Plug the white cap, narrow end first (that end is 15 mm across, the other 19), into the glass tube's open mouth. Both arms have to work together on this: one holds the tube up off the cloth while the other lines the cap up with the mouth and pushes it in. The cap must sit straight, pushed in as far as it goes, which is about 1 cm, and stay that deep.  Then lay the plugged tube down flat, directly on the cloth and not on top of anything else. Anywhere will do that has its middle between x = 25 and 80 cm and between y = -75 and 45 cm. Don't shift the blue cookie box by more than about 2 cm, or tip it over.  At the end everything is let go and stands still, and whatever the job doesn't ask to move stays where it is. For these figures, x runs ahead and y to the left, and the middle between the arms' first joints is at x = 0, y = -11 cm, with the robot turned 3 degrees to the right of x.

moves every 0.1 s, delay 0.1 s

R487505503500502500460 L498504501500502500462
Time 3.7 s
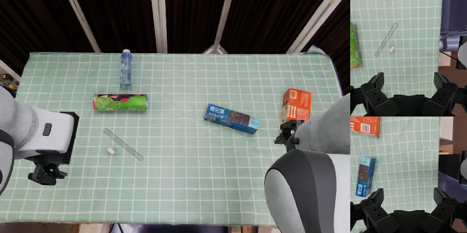C568 R560637276502600500494500400085e552552158 L434638280503600498497498400085e427553163

R475510506500504500460 L495508503500504500462
R462516509500506500460 L493513504500506500465
R453521511500506501470 L490517505500508500474
R450524512499507501479 L488520507501508501483
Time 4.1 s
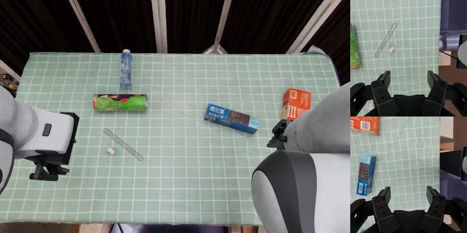C568 R554638278503600501491501400057e551552159 L433639280503600498494498400059e427553164

R463521509499506502488 L490518506501507501492
R463521509499506502500 L490518505501507501500
R462520510500507502500 L490518505501508501500
R456521511500508502500 L489519506501508501500
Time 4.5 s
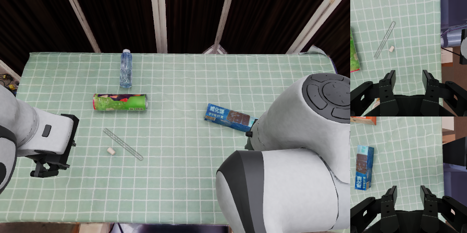C568 R543643280503600500486501401041e551550164 L431643281503600497488498401047e427551166

R463517509500506502500 L491517505501507501500
R461517509499506502500 L491517505501507501500
R460517511499507502500 L491518505502508501500
R454519513499508502500 L490520505502509501500
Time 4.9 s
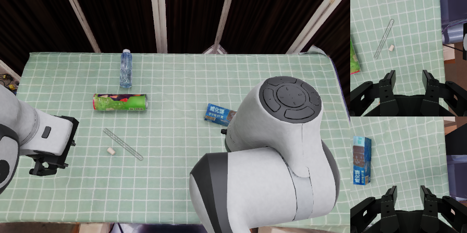C568 R533648283503600501481501402041e550548170 L429646283502600497482498402047e426550169

R463516511499506502500 L491517504501507500500
R461517511499506502500 L491518504501507500500
R459518512499507502500 L491518505501508501500
R453520513499508502500 L490520506501509501500
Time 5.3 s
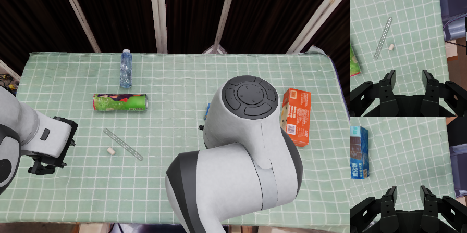C568 R523652286503600501476502403041e549546176 L427650284502600497477498403047e426550171

R461517510499506502500 L493517504501507501500
R459518510498506502500 L493518505501507501500
R458519511498507502500 L492518505502508501500
R454521513499508502500 L491520506502509500500
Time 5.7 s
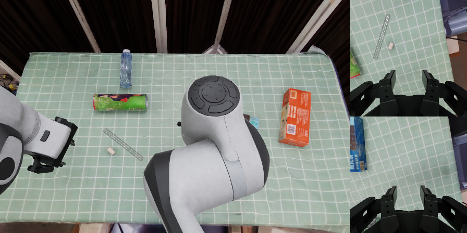C568 R512656288503600501471502404041e547545184 L425653285501600497471498404047e425549174

R462517510499506502500 L493517504501507500500
R462519511499506501500 L493517504501507500500
R462521512499507501500 L493518505501508501500
R457523514499507500500 L492519505501509501500
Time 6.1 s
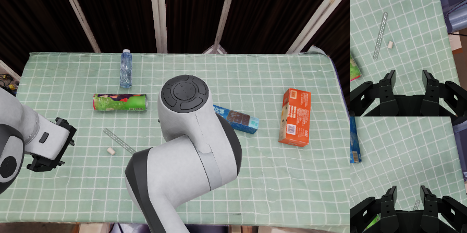C568 R501660291501600500465501406041e545545193 L423656286502600498466498406047e425548177

R466520511499505500500 L494517504501507501500
R464523512499505500500 L493518504501507500500
R463525513500506500500 L493518505502508500500
R459527514500507500500 L492520505502509501500
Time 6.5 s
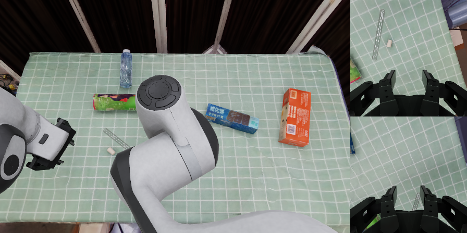C568 R492665293501600500461500408041e544546203 L421660287501600498461498408047e425547180

R466523511499506500500 L494517504501508501500
R464525511499506500500 L494517504501508501500
R463527512499506500500 L494518504501508500500
R459531513500507500500 L492519505501509500500
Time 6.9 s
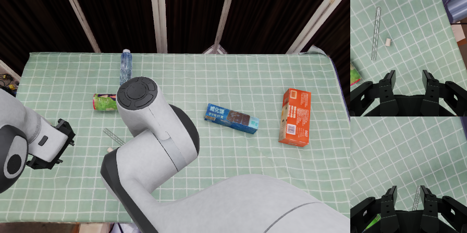C568 R482671296501600500455501410041e542548213 L419663288501600498455499411047e424546183

R466526510500505501500 L494517504501507500500
R465529510499505501500 L493518504501507501500
R465531512500506501500 L493518505501508501500
R462534514500507500500 L492519505502509501500
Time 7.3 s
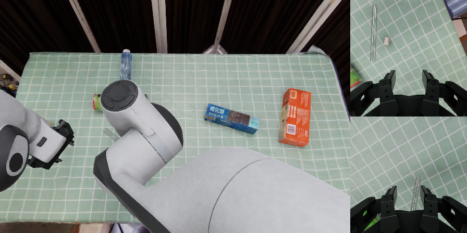C568 R473677298501600500451500413041e540552224 L417667289501600498450499413047e424545187

R469529511500506500500 L494516504501507501500
R468531511500506500500 L494517504501507501500
R470531512500506500500 L494517504501508501500
R471531513500506500500 L494517504501508500500
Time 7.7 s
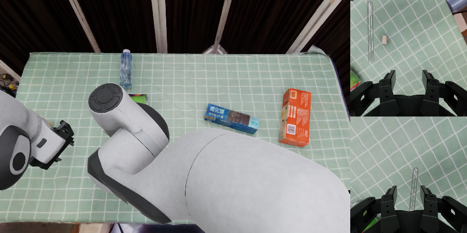C568 R464685300500600499446500416041e536557232 L415670290501600499445499416047e424545191

R473530512500505500500 L494516504501507500500
R479524510501504500500 L495513503501506500500
R482521509501503500500 L496511503501505501500
R485518508501503500500 L497510503501505501500
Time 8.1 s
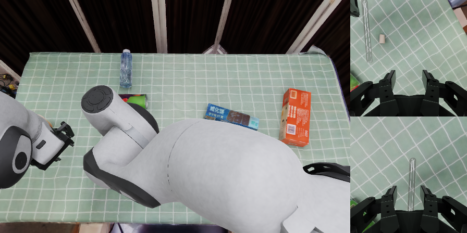C568 R457692302500600499443499418041e532563239 L413674291501600498441499419047e423545194

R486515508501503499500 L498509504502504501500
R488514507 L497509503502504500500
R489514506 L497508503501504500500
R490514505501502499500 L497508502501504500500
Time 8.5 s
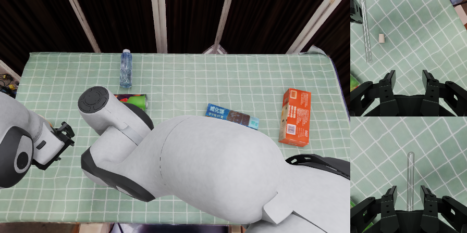C568 R454694303500600499441499419041e530565241 L412675292501600499439500421047e423545196

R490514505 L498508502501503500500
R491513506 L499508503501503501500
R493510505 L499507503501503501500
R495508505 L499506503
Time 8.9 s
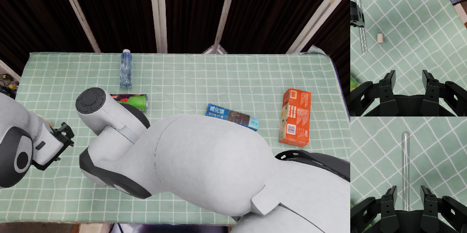C568 R452696303500600499441499420041e528567243 L412675292501600499438499421047e423545197

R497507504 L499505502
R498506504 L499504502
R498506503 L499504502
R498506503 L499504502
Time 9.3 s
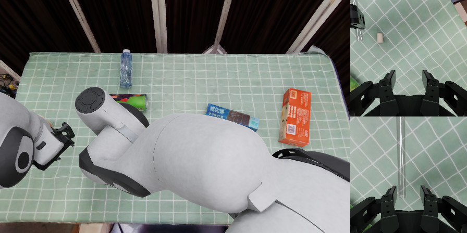C568 R452697304500600499440499420041e528568244 L412676292500600499437500422047e423545198

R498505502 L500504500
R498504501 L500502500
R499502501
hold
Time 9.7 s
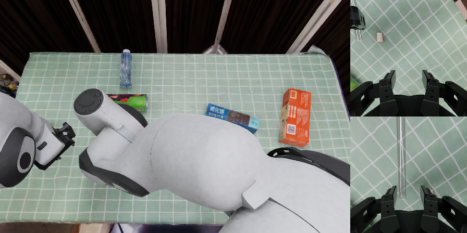C568 R451698304501600499440500420041e527569244 L412677293500600500436499423047e423545199

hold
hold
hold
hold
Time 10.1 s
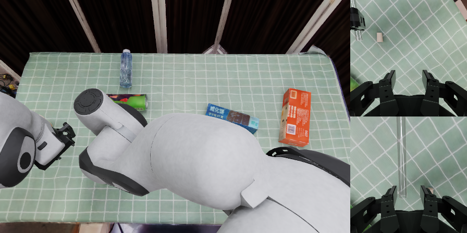C568 R451698305501600500440500420041e527569244 L412677293500600500436499423047e423545199

hold
R509502496
R516504493
R529507487
R538508482
R536504483
R534505484
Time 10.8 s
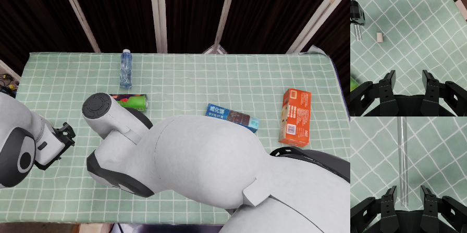C568 R456702303500600499439500421041e528568244 L412677293500600500436499423047e423545199

R530505486
R526507487
R523507488
R519503490
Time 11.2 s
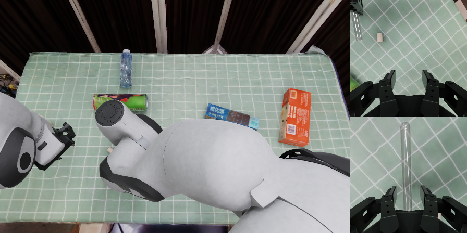C568 R462706300501600499439500421041e530567244 L412677292500600500436500423047e423545198

R515502492
R511502494
R510503496
R509505496
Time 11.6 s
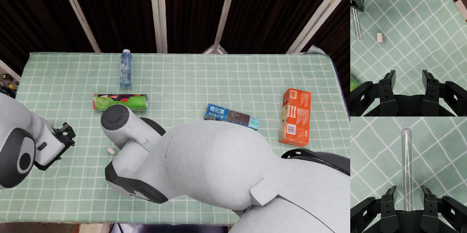C568 R464708299501600499439500421041e530567244 L412677292500600500436500423047e423545198

R507507496
R506508496
R505507496
R504505496
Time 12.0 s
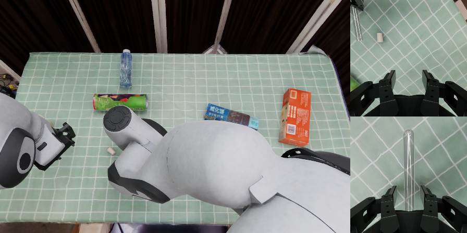C568 R465709299501600500439500420041e530567244 L412677292500600500436500423047e423545198

R503503496
R503502496
R503501496
R503501497
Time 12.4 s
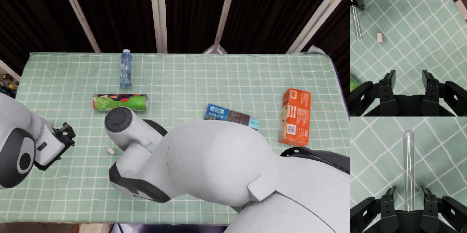C568 R465710299500600500440500420041e530568245 L412677292500600500436500423047e423545198

R502500498
R501499499
R501498500
R501498500
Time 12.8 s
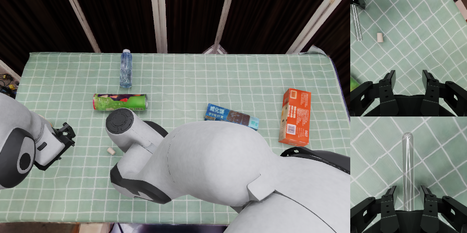C568 R466711298500600500440500420041e530568245 L412677292500600500436500423047e423545198

R501498500
R501498500
R501498500
R501498500
R501498500
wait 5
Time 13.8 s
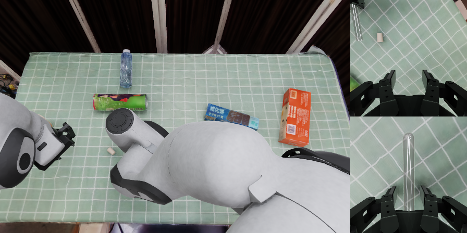C568 R466710298501600500440500420041e530567244 L412677292500600500436500423047e423545198

hold
R499500500500501500460
R499500500500501500460
R499500500500501501464
R499500500500501501473
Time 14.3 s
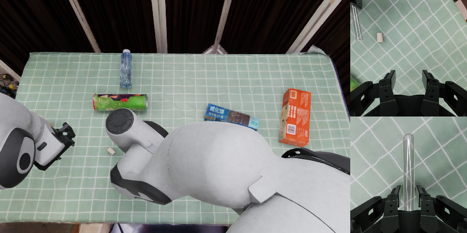C568 R466710298501600500440500420019e530567244 L412677292500600500436500423047e423545198

R499500500500501501481
R500500500500501500481
R500485500500500500481 L504504501
R500470500 L508508503
R500470499 L508508503
R509463495499495500490 L512511505
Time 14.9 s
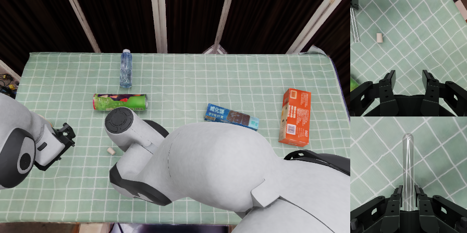C568 R465707299500600501440501420019e531566243 L412677292500600499436499423047e423545199

R518460492498490499490 L516513507
R526457490497486499490 L519515509
R525464491497489499490 L517513508
R533473489498488499490 L518514509
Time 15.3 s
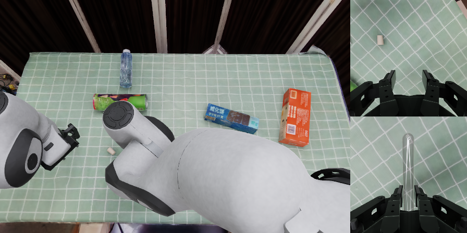C568 R469695299499600502448501415019e535559235 L415680293499600499435499424047e424545202

R541483486498487499490 L518514509
R548490484497485499490 L519515510
R540494486498488499490 L516512509
R540493487499487500490 L518514510501498499500
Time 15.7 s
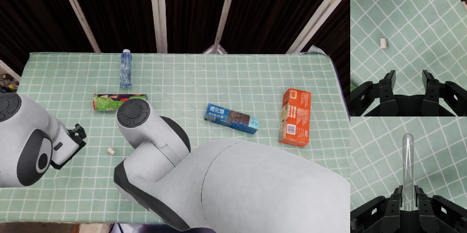C568 R481691296501600501459501409019e540554228 L418683294499600499435499424047e425545206

R539493487499485501490 L519515511
R537492487499484501490 L520515511
R542492488500482501490 L522518512
R544491488500480501490 L523519513
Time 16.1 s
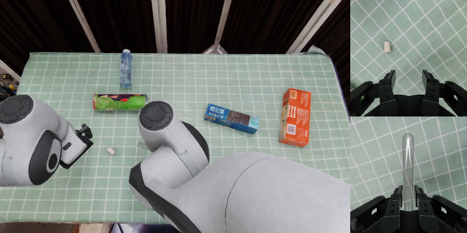C568 R492690293501600500473500404019e543551222 L422687295500600499436499423047e426545210

R535492490500484501490 L520516513
R536492490500483501490 L521517514
R537492490501481501490 L521518515
R531493491501484501490 L519516514501498499500
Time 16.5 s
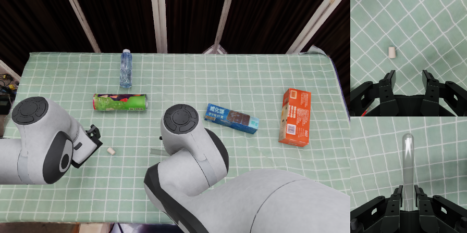C568 R504689290500600499490499400019e545548215 L427691296500600499436499423047e428546215

R531494491501485501490 L519516514
R529494493501486500490 L517515513
R527494494500486500490 L517514513
R524495495500488501490 L516512512
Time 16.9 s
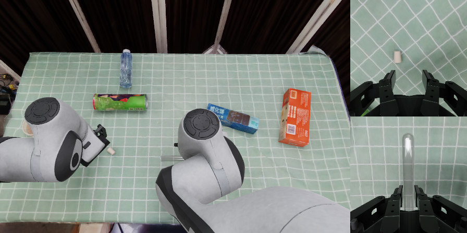C568 R513688288501600500504500400019e546547210 L431695297500600499436500423047e430547220

R517495497500491501490 L513510511
R513496497500492501490 L512509511
R511496498500493501490 L511508510
R510497498500494501490 L511507510
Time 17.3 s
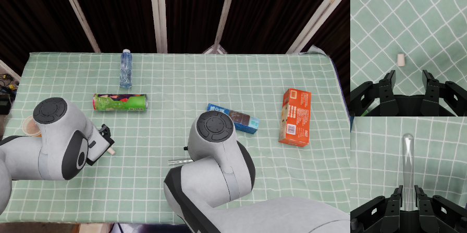C568 R518687287500600500512500401019e546546206 L433696298500600499436499423047e431548223

R510497498500494501490 L511507509
R510497498500494501490 L511507509
R510497499500495501490 L511507509501498500500
R508497499500496500490 L510506509
